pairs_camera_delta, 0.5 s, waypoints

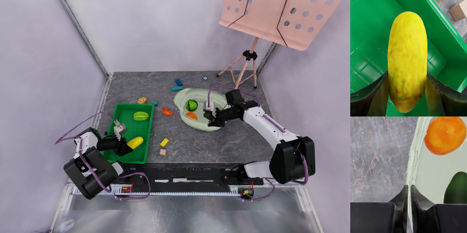R 181 40 809, -71 27 66, 14 -86 50, 4. L -249 165 823, 71 1 70, 63 45 -64, 45. Camera 855, -3 -49 -87

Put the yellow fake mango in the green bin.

R: position x=+0 y=+0 z=+0 rotation rx=+0.0 ry=+0.1 rz=+0.1 grip=-4 | L: position x=+2 y=+16 z=+11 rotation rx=-2.1 ry=+0.7 rz=+0.8 grip=-4
